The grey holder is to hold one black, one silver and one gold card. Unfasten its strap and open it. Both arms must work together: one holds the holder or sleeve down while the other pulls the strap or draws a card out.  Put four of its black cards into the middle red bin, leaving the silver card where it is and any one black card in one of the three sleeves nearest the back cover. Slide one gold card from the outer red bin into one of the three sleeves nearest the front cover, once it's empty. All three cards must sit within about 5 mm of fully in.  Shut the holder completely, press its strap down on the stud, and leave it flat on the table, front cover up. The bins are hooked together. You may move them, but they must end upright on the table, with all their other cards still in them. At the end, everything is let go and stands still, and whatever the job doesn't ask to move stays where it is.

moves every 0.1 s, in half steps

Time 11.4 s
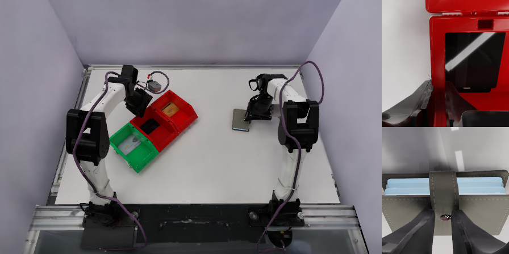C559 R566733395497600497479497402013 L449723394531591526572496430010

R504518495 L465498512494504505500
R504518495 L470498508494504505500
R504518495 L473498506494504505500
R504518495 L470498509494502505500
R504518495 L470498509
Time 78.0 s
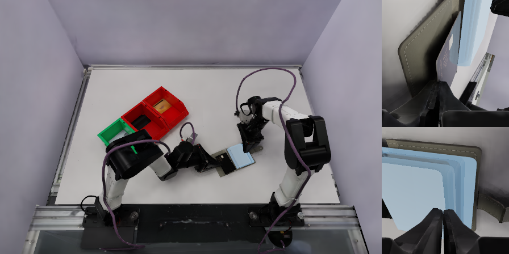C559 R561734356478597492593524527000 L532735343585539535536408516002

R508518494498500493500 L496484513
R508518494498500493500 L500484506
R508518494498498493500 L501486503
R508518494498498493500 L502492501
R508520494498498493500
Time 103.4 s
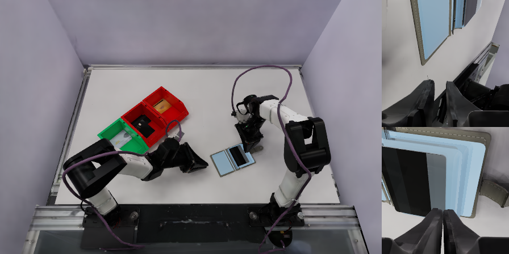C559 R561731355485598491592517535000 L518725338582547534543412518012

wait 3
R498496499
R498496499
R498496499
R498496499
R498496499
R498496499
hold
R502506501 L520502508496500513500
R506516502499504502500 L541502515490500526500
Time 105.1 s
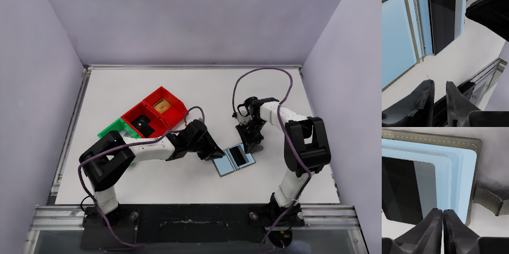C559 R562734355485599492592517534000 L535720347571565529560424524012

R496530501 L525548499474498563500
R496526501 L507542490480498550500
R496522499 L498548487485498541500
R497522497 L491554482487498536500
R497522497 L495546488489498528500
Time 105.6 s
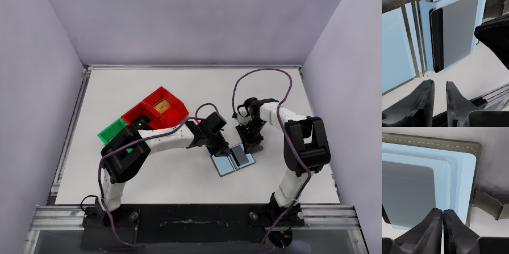C559 R562735355485599492592517534000 L542724349555580522574440530012

R496522499 L505538491494500519500
R497520497 L503532490496500513500
R497520497 L509528492499500510500
R497520497 L507524492500500508500
R496520499 L507522492500500508500
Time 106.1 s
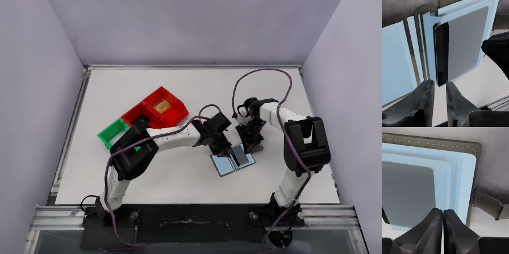C559 R562735355485599492592517534000 L543728350552583520577444531012

R497520497 L509520492500498506500
R498520499 L512520495500498506500
R499520497 L512522495500498506500
R496520499 L510520495500498506500
R496520499 L506516494500498506500
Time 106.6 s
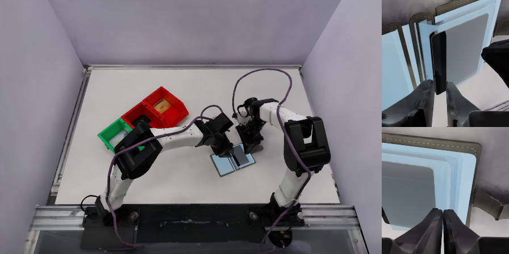C559 R562735355485599492592517534000 L545730351551583520578445531012

R496520499 L504512493
R499520497 L502510492
R498520499 L501512490
R497520497 L497514489500498506500
R496520499 L497514489498498506500
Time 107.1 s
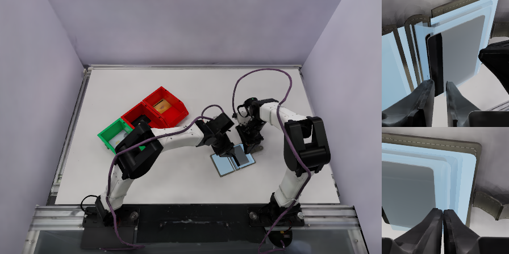C559 R562735355485599492592517534000 L546730351551583521578445530012

R496520499 L497512489
R498520499 L496512492
R497520497 L496508499
R496520499 L497504501
R497520497 L497500501
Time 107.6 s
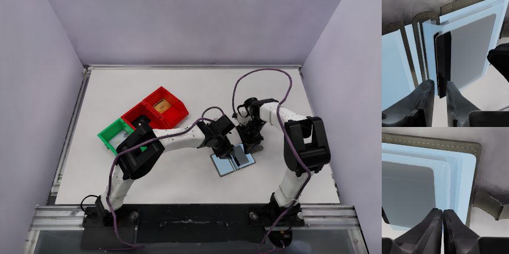C559 R562735355485599492592517534000 L546731350549585520579447531012

R499520497
R498520499
R496520499 L502502501
R497520497 L504508501
R496520499 L506512502
R497520497 L508516502
R496520499 L508518502
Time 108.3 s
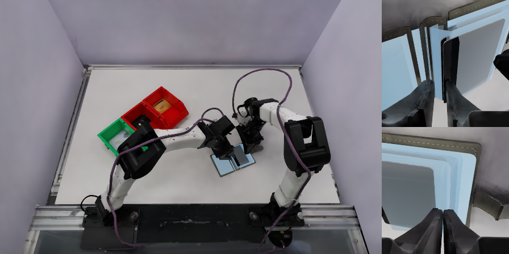C559 R562735355485599492592517534000 L545734349548586519579448532012

R498520499 L510514503
R498520499 L510514503
R499520497 L510516503
R497520497 L510516503
R496520499 L506516502
R496520499 L500516500
R497520497 L497516497
R497520497 L491516495
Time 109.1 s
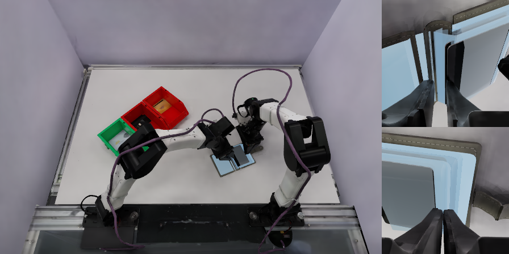C559 R562735355485599492592517534000 L545735349548585520579448532012

R496520499 L491516495
R496520499 L491516495
R498520499 L491516495
R499520497 L491516495
R498520499 L491516495
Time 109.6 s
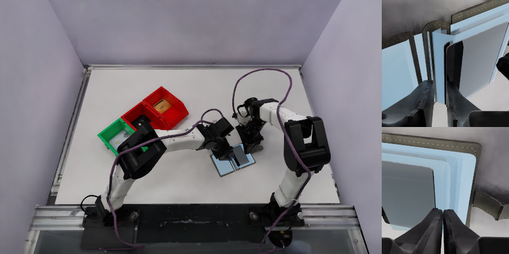C559 R562735355485599492592517534000 L546735349550584521578446531012

R496520499 L491514495
R496520499 L491514495
R497520497 L491516495
R497520497 L491514495
R496520499 L491516495
R497520497 L491514495
R499520497 L491516495
R498520499 L491514495
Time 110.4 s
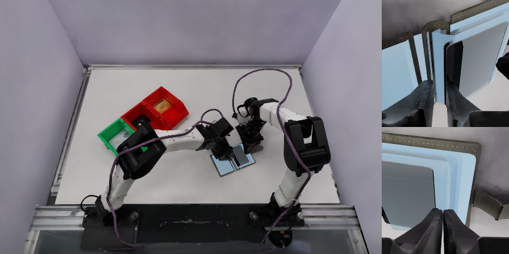C559 R562735355485599492592517534000 L546735349551584521578445531012

R496520499 L491514495
R496520499 L491514495
R496520499 L493508496
R498520499 L495502496
R496520499 L496498499
R497520497 L496492499
R496520499 L496492499505500491500
R498520499 L494490498510500476500
R498520499 L493490496513500464500
R497520497 L493488496516502457500
R497520497 L495488494516502455500
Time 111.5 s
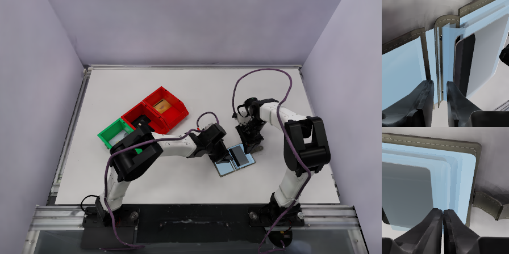C559 R562735355485599492592517534000 L544735348562574527568432528013

R497520497 L500482500519502452500
R497520497 L497478501519502452500
R497520497 L496478501519504452500
R497520497 L494480500517504451500
R498520499 L496482501517504451500
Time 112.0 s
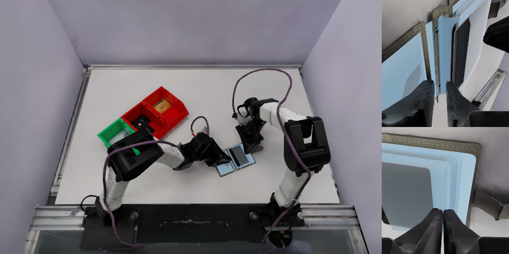C559 R562735355485599492592517534000 L542734347580550534546413519012

R499520497 L503486505514504462500
R498520499 L506490506510504474500
R496520499 L508494507506502487500
R496520499 L506498506504502493500
R497520497 L503498503502502494500
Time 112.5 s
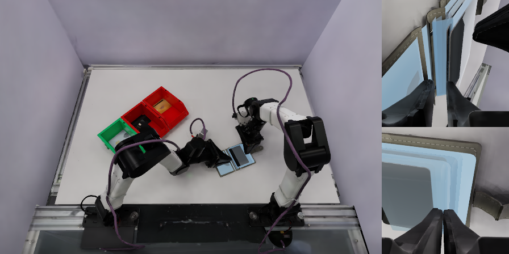C559 R562735355485599492592517534000 L543734347585539536536408515012

R497520497 L503498503
R498520499 L501498503
R496520499
R498520499
R497520497
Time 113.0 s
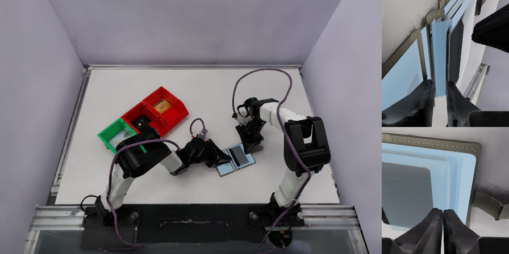C559 R562735355485599492592517534000 L543734348585538536535407515012

R499520497
R496520499
R496520499
R497520497
R499520497
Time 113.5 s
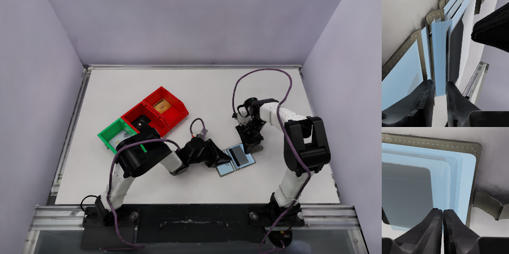C559 R562735355485599492592517534000 L543734348586537535534407515012

R498520499
R497520497
R497520497 L503488503501500504495
R497520497 L503480503500500506495
R498520499 L510476507500500506495
R497520497 L519468512501500504495
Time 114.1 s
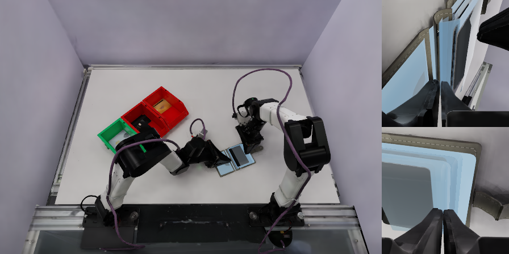C559 R562735355485599492592517534000 L543736347585540534537409517002

R497520497 L527468515
R497520497 L533464516
R498520499 L529464513507500498500
R499520497 L522474509507500498500
R497520497 L517484507505500497505
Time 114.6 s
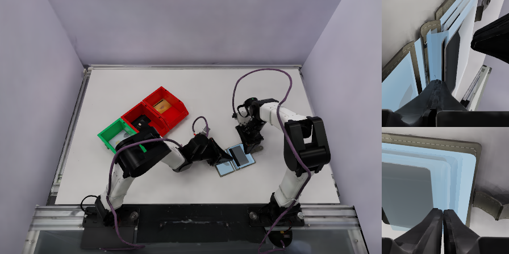C559 R562735355485599492592517534000 L545734349584542534538409518000

R496520499 L515490507
R497520497 L515496507
R499520497 L517498505
R499520497 L517490505508500496500
R497520497 L519482506508500496500
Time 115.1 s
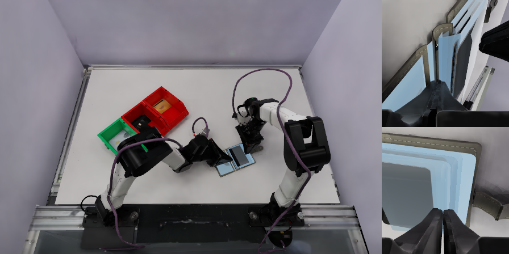C559 R562735355485599492592517534000 L545736349584542533538409518000

R497520497 L517484505507500498500
R497520497 L517484507507500498500
R499520497 L517482507507500498500
R498520499 L517482507507500498500
R496520499 L513486506
R496520499 L507490504
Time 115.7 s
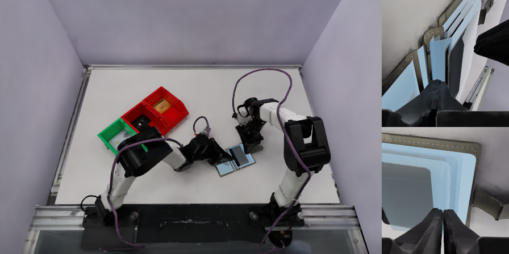C559 R562735355485599492592517534000 L546736350584542534538409516000

R496520499 L507490504
R499520497 L507490504
R499520497 L506490502
R496520499 L506490502
R496520499 L504490501
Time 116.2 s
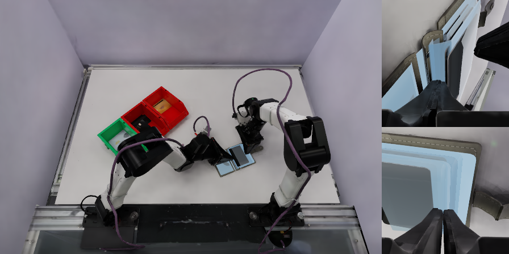C559 R562735355485599492592517534000 L546736350584542535539409516000

R497520497 L504490501
R499520497 L504490501
R498520499 L504490501
R497520497 L504490501
R497520497 L504490501
R497520497 L504490501
R499520497 L504492501
R498520499 L504492501
R497520497 L504492501
R496520499 L504492501
R496520499 L504492501
R499520497 L504492501
R498520499 L502492501
R499520497 L502492501
R497520497 L502492501
R496520499 L502494501
R497520497 L496494499
R496520499 L492494498
R499520497 L487494496
R499520497 L481494494
R498520499 L478494491
R497520497 L472496489
R497520497 L472490489497500501500
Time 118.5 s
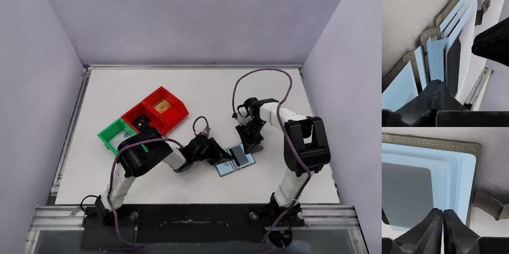C559 R562735355485599492592517534000 L546735350585539535537408514000

R497520497 L473486492496500507500
R496520499 L473490487491500514500
R498520499 L469506484489500522500
R499520497 L475520486485500529500
R498520499 L483518493484500531500
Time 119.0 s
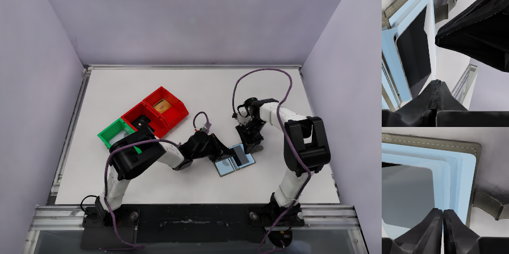C559 R562735355485599492592517534000 L547725351586536536534407513000

R496520499 L483532493484500531500
R497520497 L474546488484500531500
R497520497 L466560481484500531500
R498520499 L465562479485500529500
R498520499 L468554482488500526500
